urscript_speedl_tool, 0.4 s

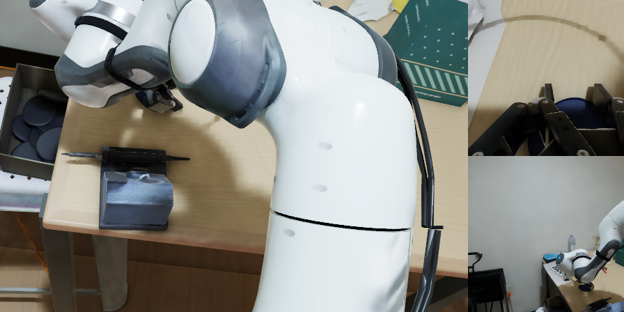R 115 854 671, 67 74 13, 19 0 -98, 45. Camera 867, 22 82 53, 96 -26 0

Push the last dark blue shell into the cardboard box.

speedl(in_tool([-0.074, -0.001, -0.061, 0.01, 0.00, -0.01]), a=5)
rq_move(125)
